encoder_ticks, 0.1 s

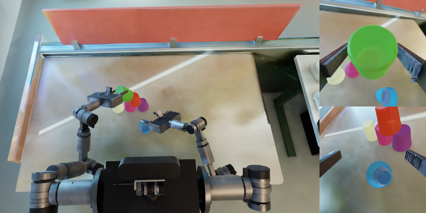R joints 113 -96 -109 -94 32 73 -4, 398 18 203, 43 66 -62, 57 -73 -38, 92. L joints -103 -102 114 -125 -6 89 -16, 520 167 292, 63 -48 -61, -32 -87 37, 62. Camera -23 -19 1367, 38 -2 -92, -3 -100 1
3338,961,804,983,2410,2881,2005,92,880,885,3340,630,1985,3066,1867,62

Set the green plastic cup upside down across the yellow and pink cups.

3356,949,708,1023,2309,2865,1969,92,820,900,3414,681,2086,3130,1867,51
